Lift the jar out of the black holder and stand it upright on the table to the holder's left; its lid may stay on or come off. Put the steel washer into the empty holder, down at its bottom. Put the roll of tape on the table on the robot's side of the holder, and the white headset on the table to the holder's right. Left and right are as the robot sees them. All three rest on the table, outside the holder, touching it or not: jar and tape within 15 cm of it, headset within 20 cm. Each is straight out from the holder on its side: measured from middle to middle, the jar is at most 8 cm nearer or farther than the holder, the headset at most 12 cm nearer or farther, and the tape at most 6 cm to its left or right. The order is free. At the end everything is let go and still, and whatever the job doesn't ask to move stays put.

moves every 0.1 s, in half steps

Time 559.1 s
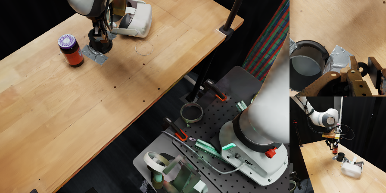C563 R462657389505600499497499400019e547533334

R462520588498492506490
R473520573498494504490
R473526575498494504490
R471532579498492502490
R466534587498492502490
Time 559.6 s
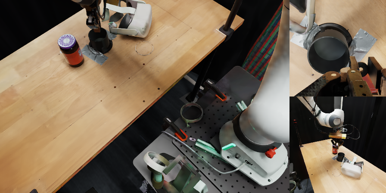C563 R455657402500600501497501400019e542538340

R473560577498492502490
R479588563496492500490
R488592544496492498490
R493600532498492498490
R495594524498494500490
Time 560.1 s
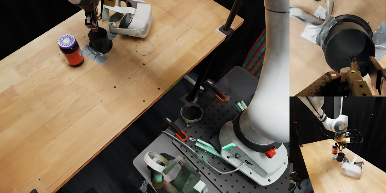C563 R450668410500600500498500400019e537547348

R499582520498494500490
R501572516500494500490
R505564514500494498490
R507558512500494498490
R507548512500494498490
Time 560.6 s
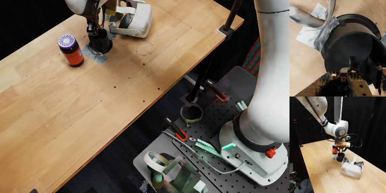C563 R450677410499600499498499400019e534552351

R507544512500494498490
R507542512502494498490
R510542510502494498490
R510540510502494498490
R510540508
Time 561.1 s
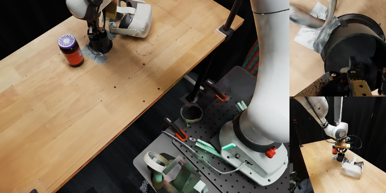C563 R449681411499600500498500400019e533554352

R512542511
R512536511
R512532511
R510528510
R510524510
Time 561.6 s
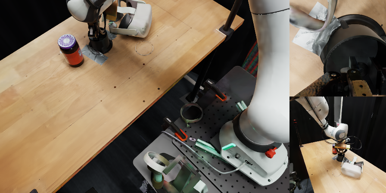C563 R449683411499600500498500400019e533556353

R512524511
R510520508
R506516504
R502508502
hold
